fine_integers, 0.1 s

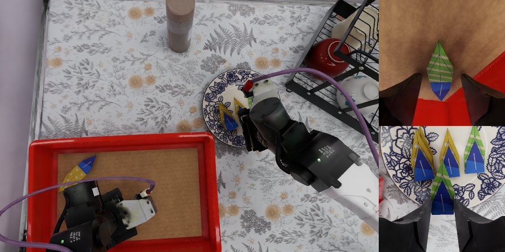R 377 27 76, 45 18 -87, 39 -92 2, 34. L 143 394 26, -1 0 -100, -90 -44 1, 58. Camera 294 213 723, 13 -5 -99, 2 -100 5
37726,2653,7620,-29012,-5922,-7597,3373,14284,39394,2613,26638,-16536,-150,5815

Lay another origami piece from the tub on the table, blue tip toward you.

42659,3827,6854,-28101,-7546,-7665,1752,14000,39127,1614,26530,-16309,-355,5852
